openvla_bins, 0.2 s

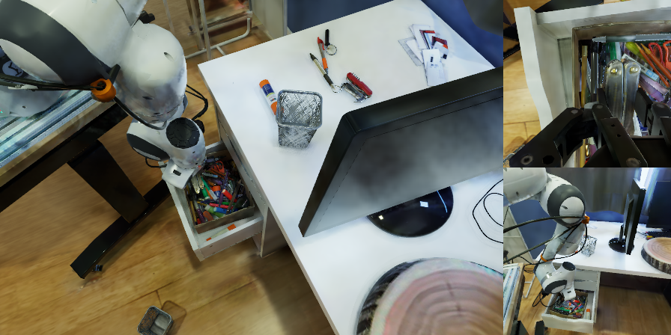R -179 19 1013, -10 27 96, 94 -28 17, 32. Camera 666, 0 -46 -89

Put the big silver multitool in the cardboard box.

129 131 134 128 128 128 1
